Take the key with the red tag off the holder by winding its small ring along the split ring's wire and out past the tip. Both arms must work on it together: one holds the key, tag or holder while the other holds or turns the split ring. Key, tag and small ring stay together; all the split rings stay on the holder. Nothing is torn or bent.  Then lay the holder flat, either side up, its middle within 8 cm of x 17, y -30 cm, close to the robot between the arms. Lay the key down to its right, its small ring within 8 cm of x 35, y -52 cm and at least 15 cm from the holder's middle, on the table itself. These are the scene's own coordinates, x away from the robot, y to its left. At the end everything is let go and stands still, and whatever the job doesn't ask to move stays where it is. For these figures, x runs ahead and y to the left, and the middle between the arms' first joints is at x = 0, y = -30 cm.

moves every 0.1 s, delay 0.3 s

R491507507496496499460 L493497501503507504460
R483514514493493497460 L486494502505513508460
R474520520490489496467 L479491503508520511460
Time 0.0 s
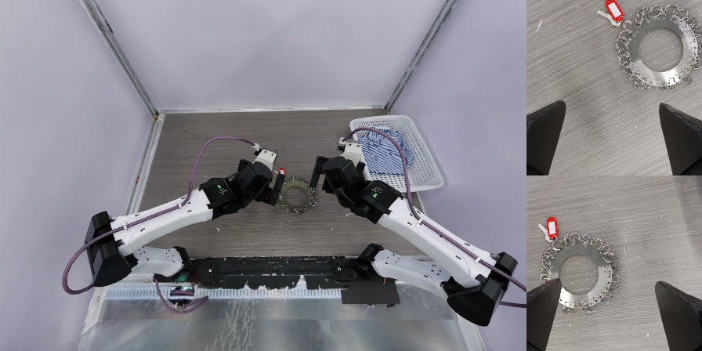C560 R549666345503558582598513487088 L498668343533564569591498458089

R468518525490487497495 L476486504510523512472
R464509528493486500500 L476484503511525512477
R464501529496487502500 L478485501511527513487
R464499530497487502500 L479488500510528514500
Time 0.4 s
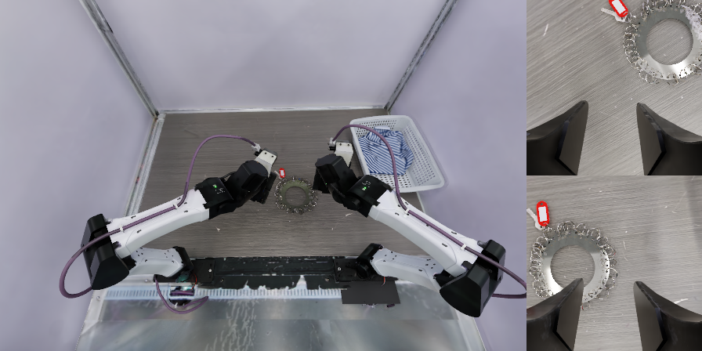C560 R548672346504564576599507490048 L496668344535565568587504451047

R464503529496488502500 L478490500510528515500
R467505527496488501500 L478490499510528516500
R468505526496489502500 L479491498510529516500
R470505526497490502500 L479491498509529516500
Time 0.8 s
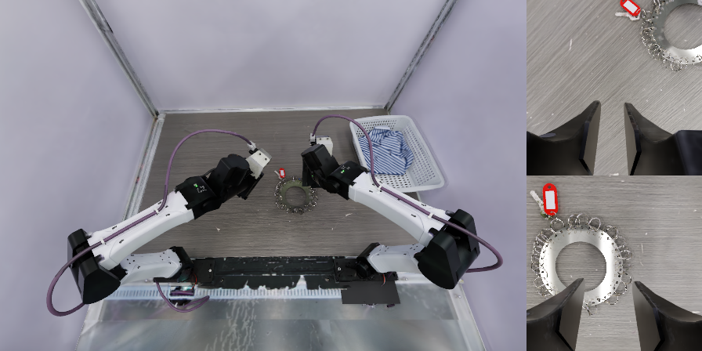C560 R540680352499574567600501501046 L489663345541562566574519436024

R470504527497490502500 L479491498509529515500
R471505526498491502500 L480489498509530514500
R472505525499492502500 L482485498510530513500
R474505523499492502500 L483481498511531512500
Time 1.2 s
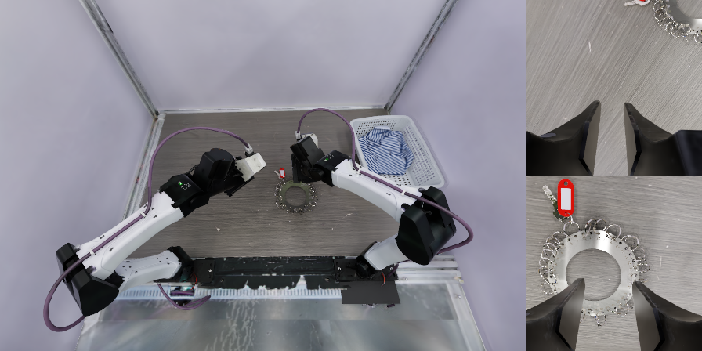C560 R532686357495581559599499510046 L483661345547563562555534424024

R474505523499493502500 L485479498512531512500
R475504524500493502500 L485478498512532512500
R477505523500494502500 L485479497512532512500
R479505521500495502500 L484480496511532512500
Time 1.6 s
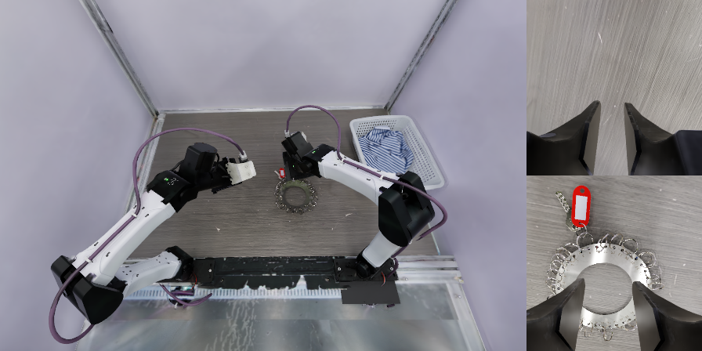C560 R526693362492585552598498518046 L474661346550568554528546416024

R479505521500495502500 L484483496510532512500
R481503520501496502500 L487486495509530512500
R483502517502497502500 L490489494507528510500
R486500515503498502500 L494491493506525508500
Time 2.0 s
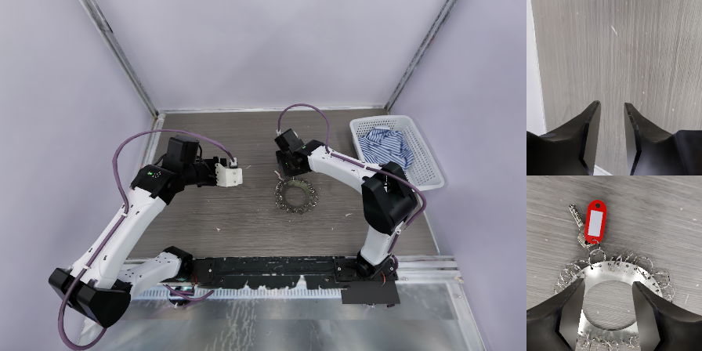C560 R521698366491587548597498523046 L467656346553569548501557418024

R488496513503499503500 L498492493504519505500
R488495515504499503500 L500492493503516503500
R487494515504499504500 L501492494503515502500
R486495515504499504500 L498491496503514502500
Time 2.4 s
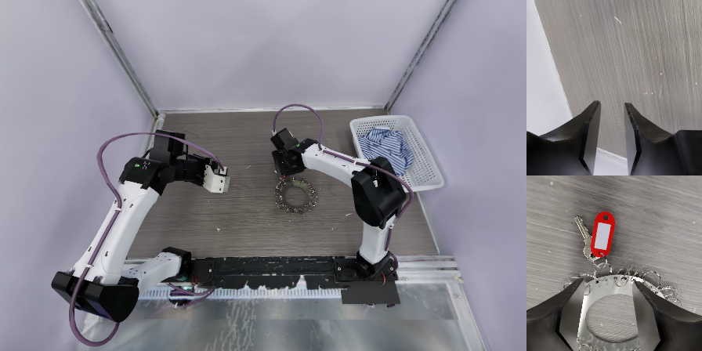C560 R518701368491588546597497525046 L462655346554572543479561423024

R486496515504499503500 L498491496503513502500
R486496515504499503500 L498491496502513502500
R487495515504499503500 L500492495502511501500
R489493513504499504500 L502493495501509500500
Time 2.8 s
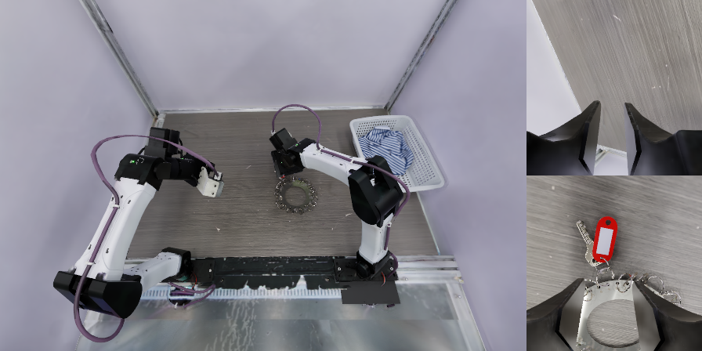C560 R517703369491589545597497525046 L459654345555574539466562429024

R490491512504499504500 L505495494500507499500
R490490512504499504500 L506494494499505497500
R490491511504499503500 L506494495499504497500
R490490511504499503500 L506494495499503496500
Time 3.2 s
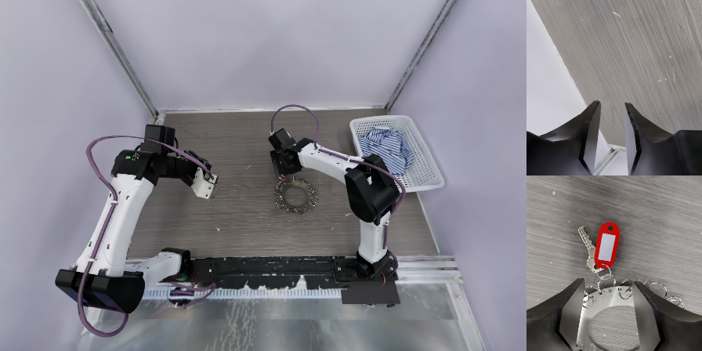C560 R517704370491589545597497525046 L457654345554576537459562433024

R491491510504499503500 L505495496499502497500
R495495507503499502500 L503497497
R498499503 L501499498
hold
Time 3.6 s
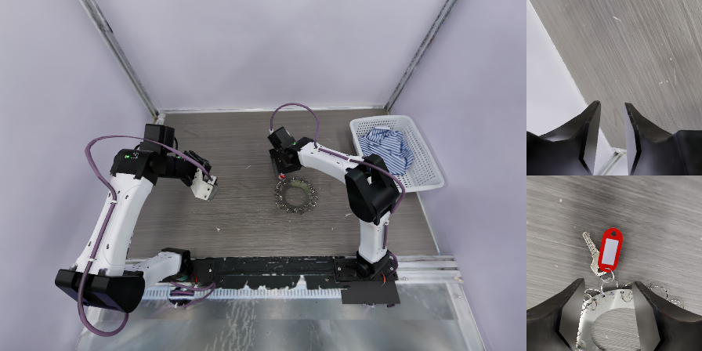C560 R515702372489588547597498526046 L458653344556575535457562435024

hold
R501502499
R501502499
R501502499
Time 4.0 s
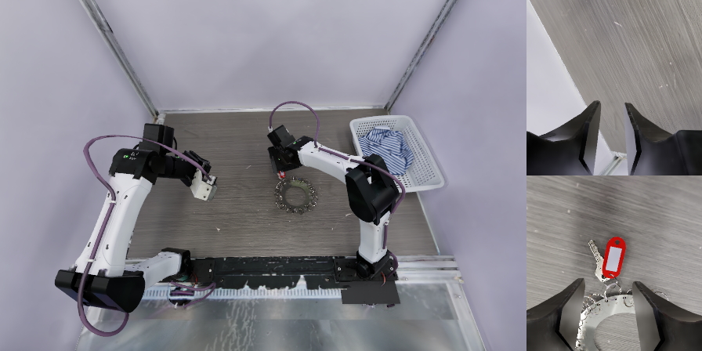C560 R514701374487586549596499527046 L459652343558574533457563435024

R501502498
R501502499
R501502499
R501502499
R501501498
R501501498
hold
R501509498499499500500
R501516498499498500500
R501516498
R501519497
R500517499
R500516499
R500513500
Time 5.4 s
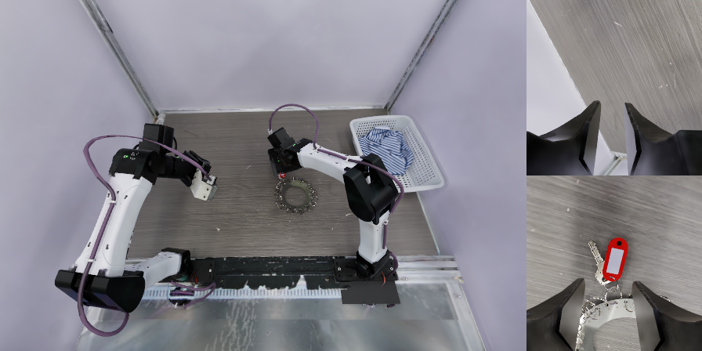C560 R514704373487587548596499528046 L459652343558574533457562435024

R501512499
R500511499
R501512499
R501513499
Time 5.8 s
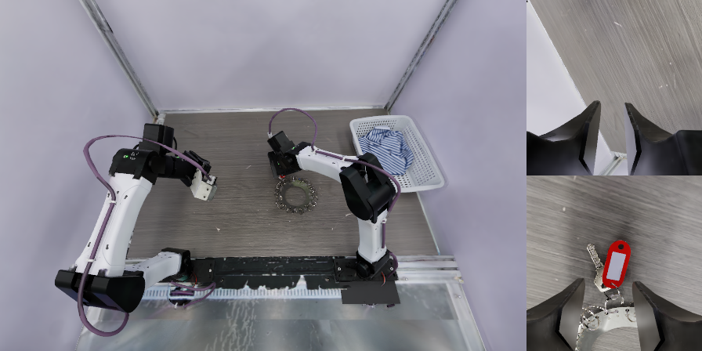C560 R514708373486587548596499529046 L459652343558574533457562435024

R501512499
R501509499
R501505499
R501504498
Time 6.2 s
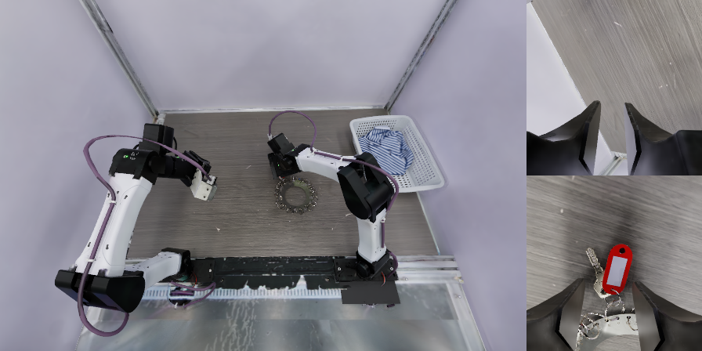C560 R514710373486587548596500529046 L459652343558574533457562435024

R502504498
R502504497
R502504497
R502504497
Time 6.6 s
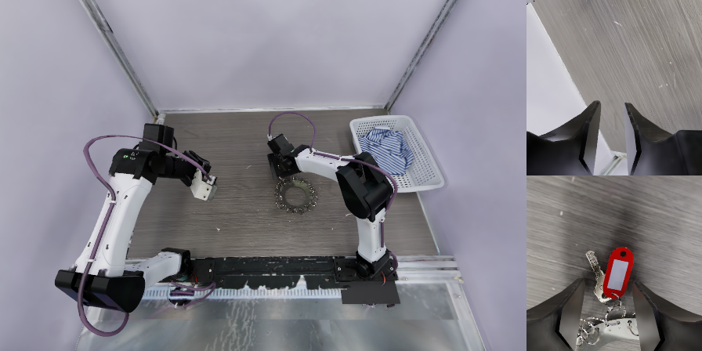C560 R513712373486586548596500529046 L459652343558575534457562435024

R502504497
R502504497
R502504497
R502504497
R502504497
R502504497
R502504497499500499460
R502504497499500499460
R502504497499500499465
R503504496498500499478
R503504496498500499478
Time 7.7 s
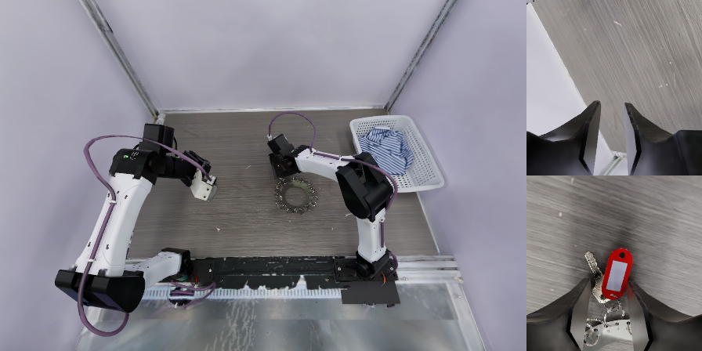C560 R513712374486586549596499529029 L459652343558575534457562435024

R503504495498500499478
R503504495
R503504495
R503504496
R503504495
R503504495
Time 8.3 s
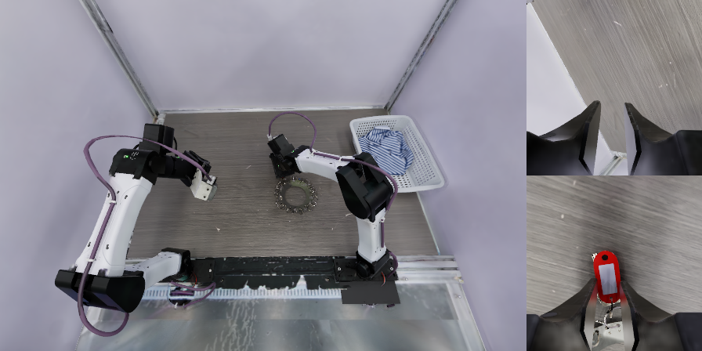C560 R513712374485586550596500529022 L459652343558575534457562435024

R503504495
R503504495
R503504495
R503504496
R503504495
R503504495
R503504495
R503504495
R502491492500498500490 L503498499501501501500
R502478490503495501490 L506496498502502502500
R500466487505493502490 L509495497503503503500
R498453487507491504490 L511493496504504503500
R492442490510489506490 L513490496505504503500
R486434492513487509490 L512489496505504503500
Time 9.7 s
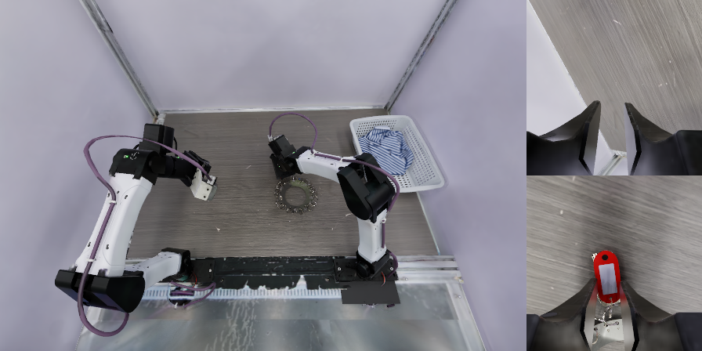C560 R514712373485586550595500530022 L459652343557575534456562435024

R482434492514485510490 L511488496506503503500
R480435492514484511490 L511487496506503502500
R479437492514483512490 L511485497506502502500
R477438493515482513490 L511484497506502502500
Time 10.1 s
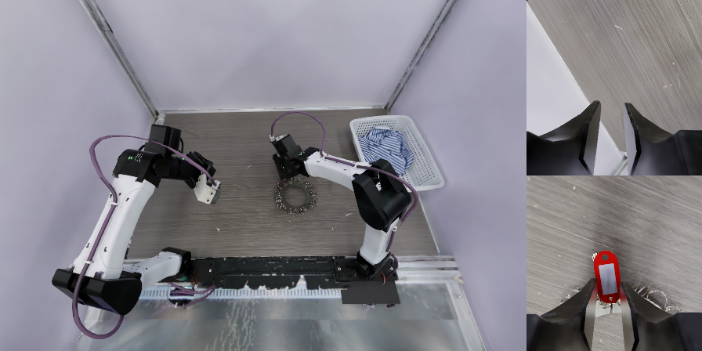C560 R515702368478583551593501538022 L462652342556576532451562439024

R475438492516481515490 L511484498506502502500
R472436493517480516490 L511483498506502502500
R470435493517479518490 L511482498507502502500
R469434494517478518490 L511481498507502502500
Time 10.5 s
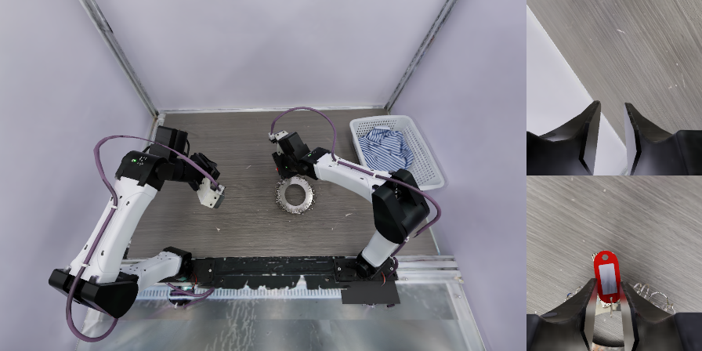C560 R513691364466578553587504550022 L465652340554577532446562443024

R468435493517477519490 L511481498507502501500
R468436492517476520490 L511480499507502501500
R469437491517475521490 L511481498507502501500
R470437490517474522490 L511481498507502501500
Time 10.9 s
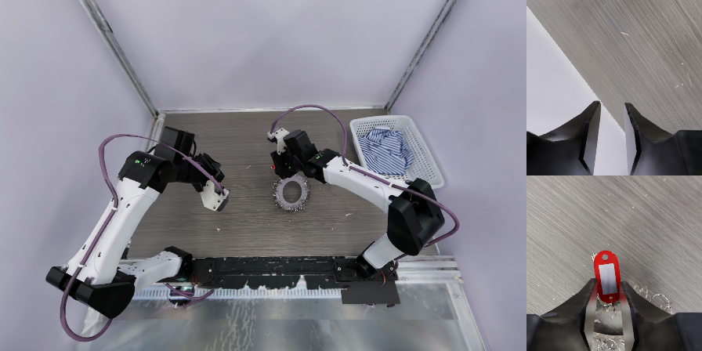C560 R508681361449569552576508564022 L468651339553578532441561448024

R471436490517473523490 L511482498507502501500
R471436490517472523490 L511482498507502501500
R474440492516475522490 L510482499506501501500
R477444492515478520490 L508483500506500500500
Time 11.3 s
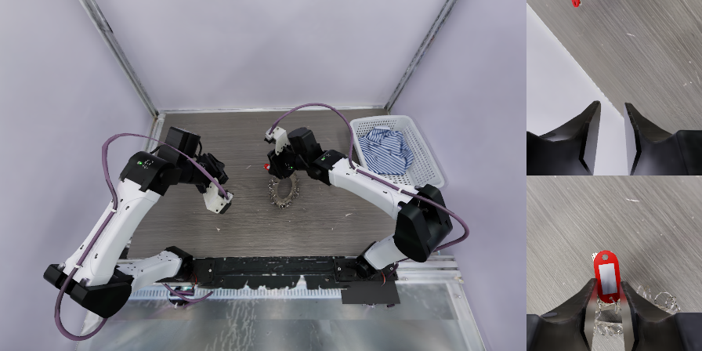C560 R502675357433560544562512577022 L470649337552579533438562452024

R480447493514480519490 L507484500505500500500
R481449493514481518490 L506486500504500500500
R482451494513482517490 L507486500504500500500
R483454494513482516490 L508486500504500500500
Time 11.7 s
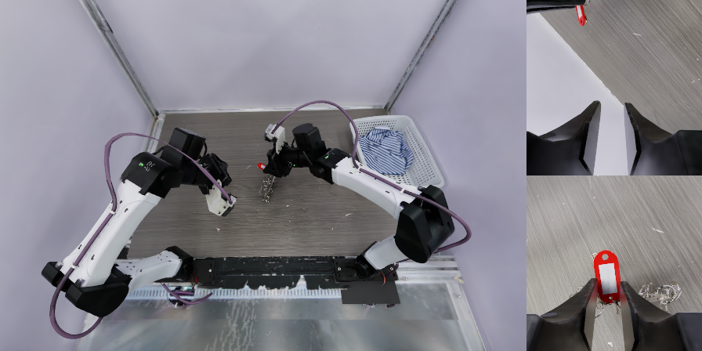C560 R497667354417547530541516590022 L473647336551579535434561457024

R483456495512482516490 L508488499504501500500
R483457496512482516490 L508488499503501500500
R482457496512482517490 L507488500504500500500
R482455496513481517490 L508487500504501500500
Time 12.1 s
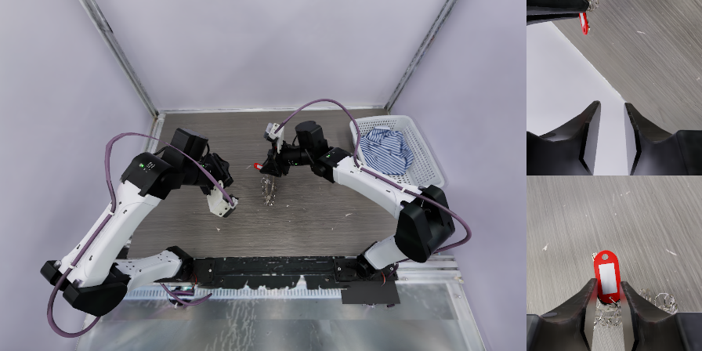C560 R494663351409538519527516595022 L474646336550579536432562460024

R482453496513481518490 L508488499503501500500
R483452497513481517490 L508488500503500500500
R484453497513480517490 L508488500503501500500
R485454496513480517490 L507489499503501500500
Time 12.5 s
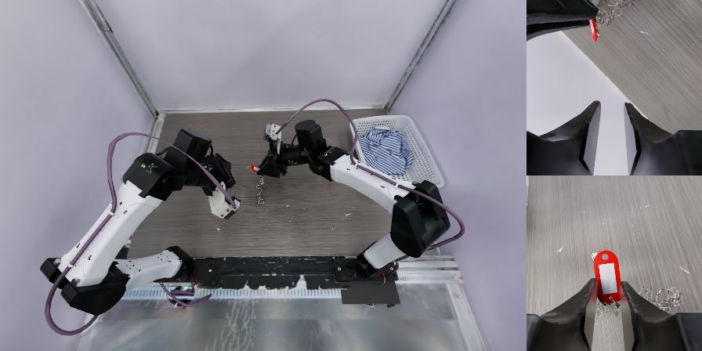C560 R491662349405530507513518598022 L476645335550579536430561462024

R486456495512480517490 L507488499503501500500
R487458494512480517490 L507488498504501500500
R490460496511484515490 L506489498
R491460496511484515490 L506490498
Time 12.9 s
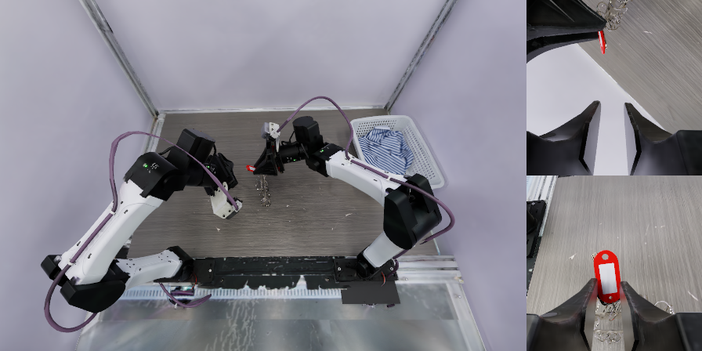C560 R488659348403522493497517598022 L477644335549579537429561465024

R492461495511483515490 L506489499503500500500
R491462495511481515490 L507488499
R491464494510480515490 L507488499503501500500
R494466495509484513490 L505490499
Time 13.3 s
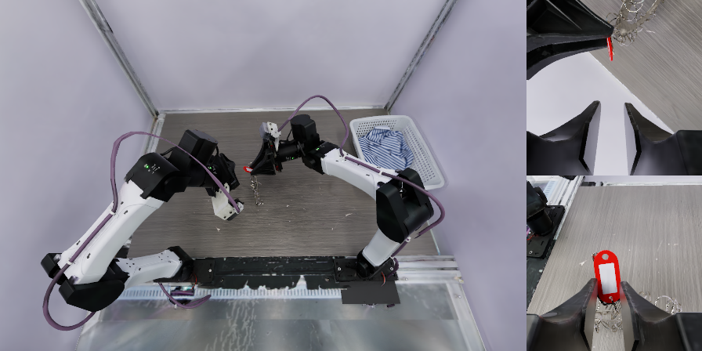C560 R485658346403514481483516597022 L478644334549579537428561467024

R496467496509489511490 L504491499
R498468497509493509490 L503492499
R499468499508495508490 L503492499
R498470499508496507490 L503492499
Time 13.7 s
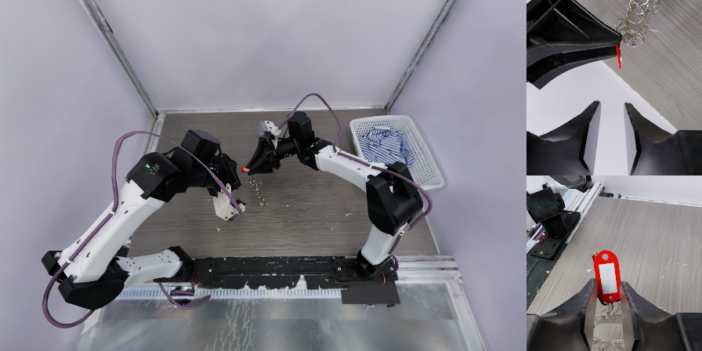C560 R483656345406507468469513594022 L480643334549579538427561469024

R498471500507496506490 L503492499
R499474500507497506490 L502493499
R500482500505498504490 L500496499
R501491499
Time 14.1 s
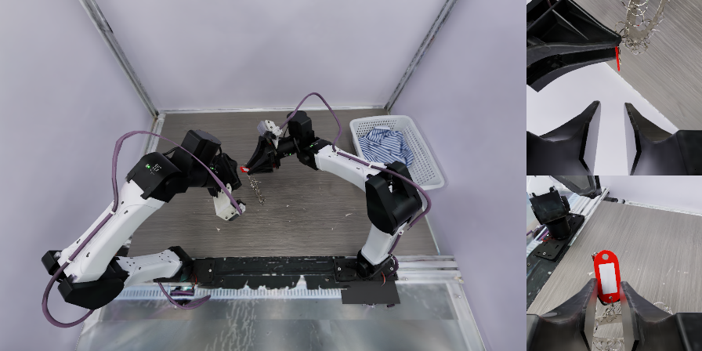C560 R483654345406505465466509593022 L480642334549578539427561470024

R501496499
R501496500
R501497500
R501497500
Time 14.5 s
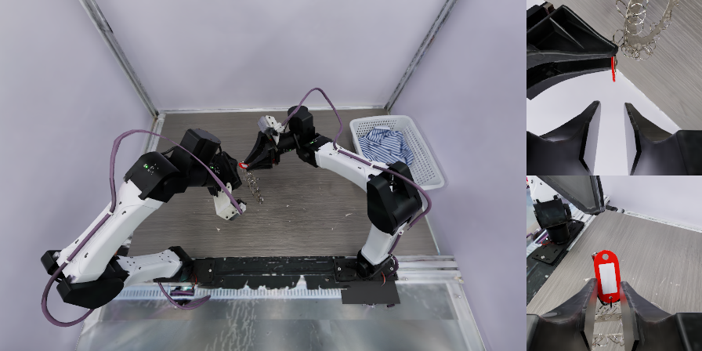C560 R482649345407503462463503593022 L480641334549578539427562470024

R501497500
R501497500
R500498499
R500499500
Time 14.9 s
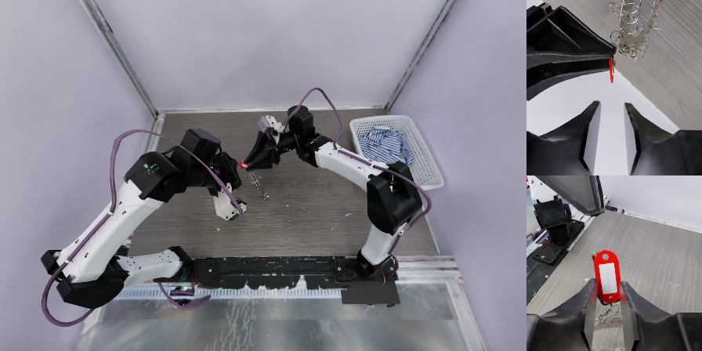C560 R482649345407503462463503593022 L480641334549578539427561469024

hold
R499502501
R499502501
R499502501
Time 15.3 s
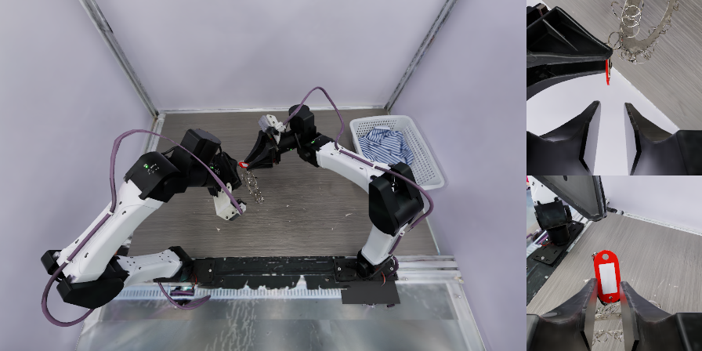C560 R483648344407502463463502593022 L480641334549578539427561469024

R499502501
R499502501
hold
hold
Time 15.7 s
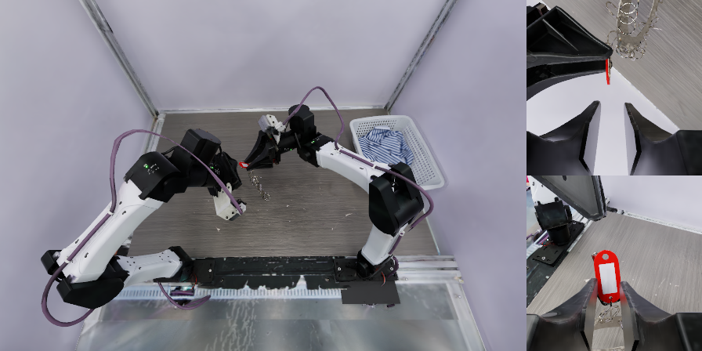C560 R483648344407503463463503593022 L480641334549578539427561469024

hold
hold
hold
hold
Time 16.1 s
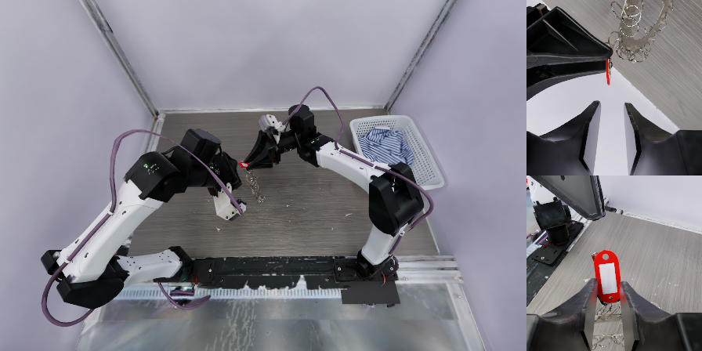C560 R483648345407503463463503593022 L480641334549578539427561469024

hold
hold
hold
hold
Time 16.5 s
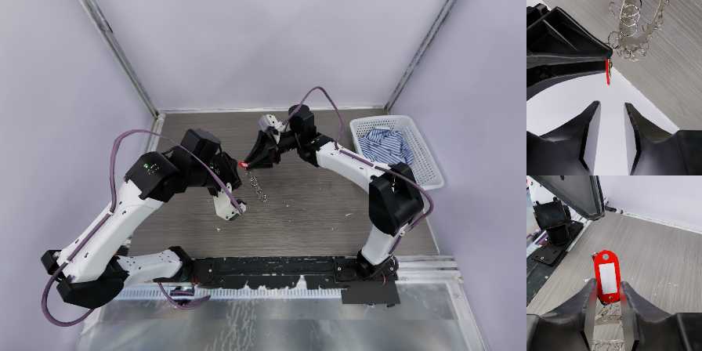C560 R483648345407503463463503593022 L480641334549578539427561469024

hold
hold
hold
hold
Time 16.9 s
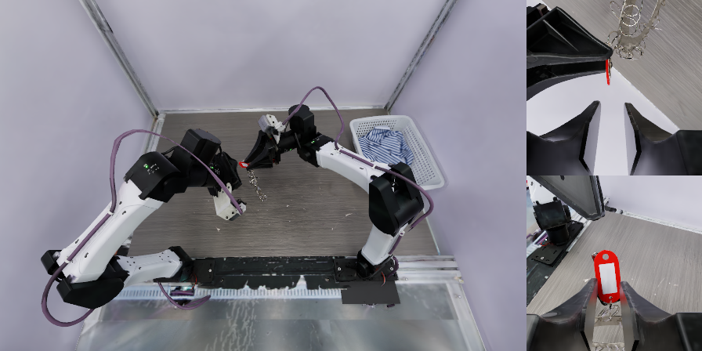C560 R483648345407503463463503593022 L480641334549578539427561469024

hold
hold
hold
hold
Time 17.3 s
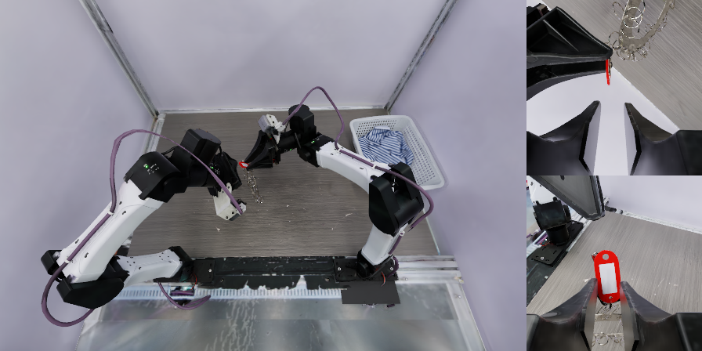C560 R483648345407503463463503593022 L480641334549578539427561469024

hold
hold
hold
hold
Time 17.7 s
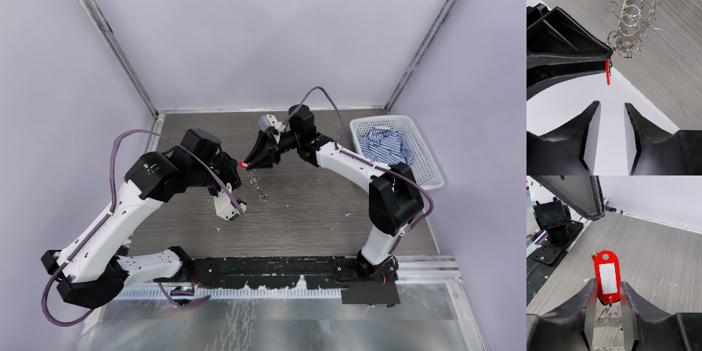C560 R483648345407503463463503593022 L480641334549578539427561469024

hold
hold
hold
hold
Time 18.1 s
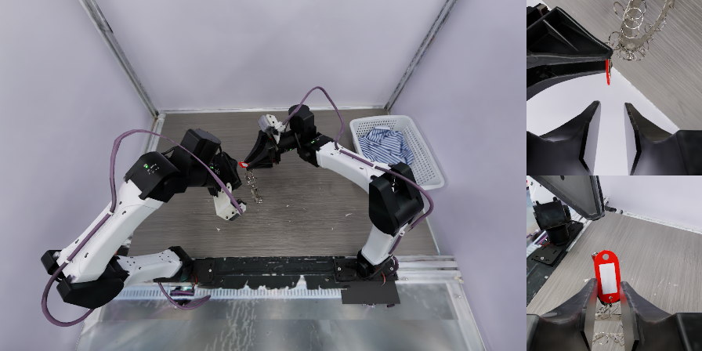C560 R483648345407503463463503593022 L480641334549578539427561469024

hold
hold
hold
hold
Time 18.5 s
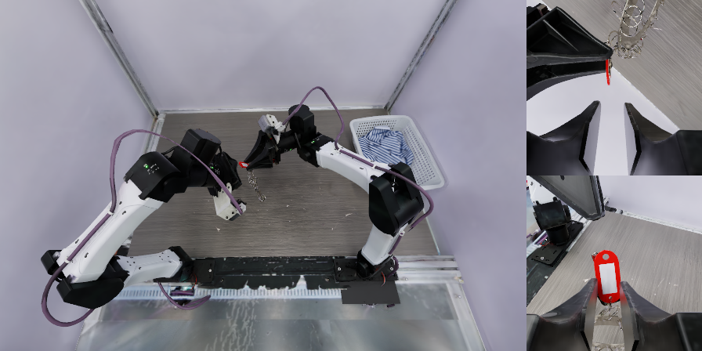C560 R483648345407503463463503593022 L480641334549578539427561469024

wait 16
L503503503
L506506505
L509510507
L512514509
L513519510
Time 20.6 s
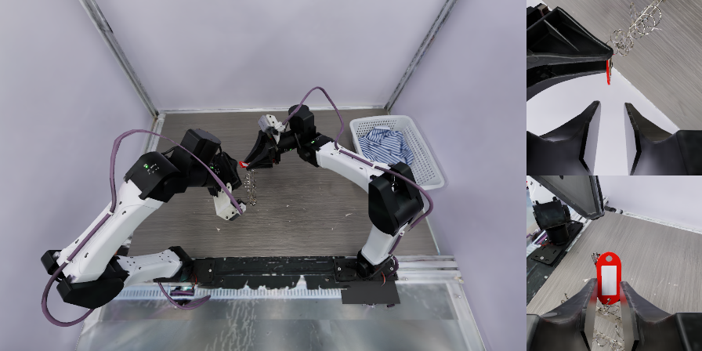C560 R483648345407503463463503593022 L480641334549578539427561469024

L512522510
L509520509
L508517508
L506515507
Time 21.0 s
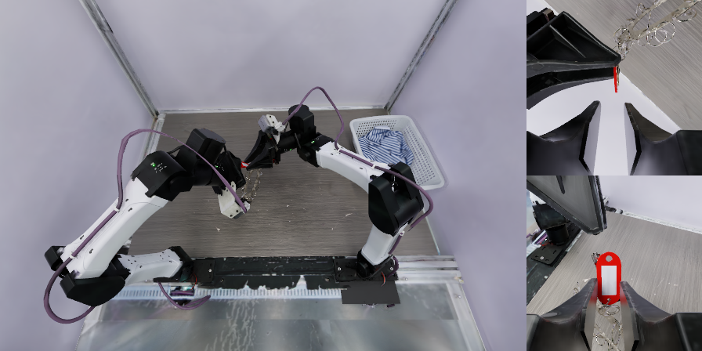C560 R483648345407503463463503593022 L483643336550577539427562471024

L506515506
L505517506
L505517506
L504516505499498502500
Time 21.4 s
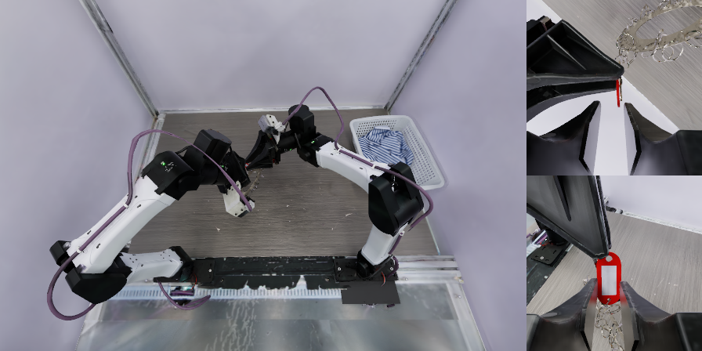C560 R483648345407503463463503593022 L486645338551577539427563471024

L502514504499498502500
L500512502499498502500
L498511502498497502500
L498511502498497502500
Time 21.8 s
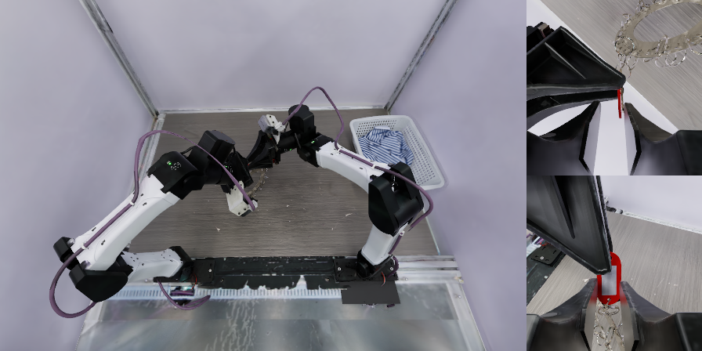C560 R483648345407503463463503593022 L487647339551577539427563472024

L498510502498497502500
L498510501498497501500
L499507501
L499503500
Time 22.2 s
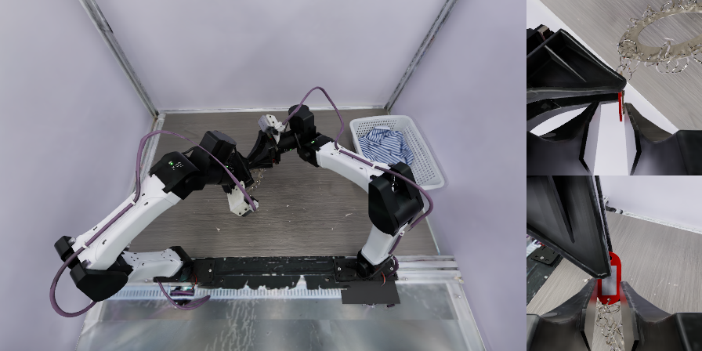C560 R483648345407503463463503593022 L488648339550577539427562471024

hold
hold
hold
hold
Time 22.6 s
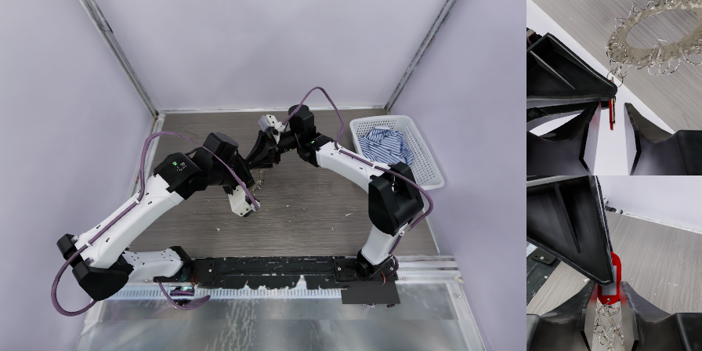C560 R483648345407503463463503593022 L487651339549578539427561469024

hold
L500499500501501500476
L500499500501501500476
L500499500501501500484
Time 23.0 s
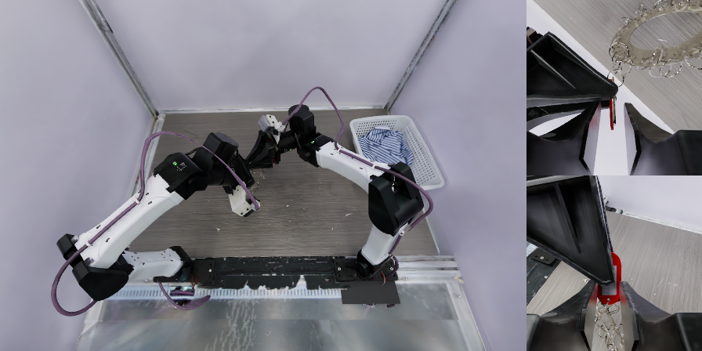C560 R483648345407503463463503593022 L487650340549578539427561468024

hold
hold
hold
hold
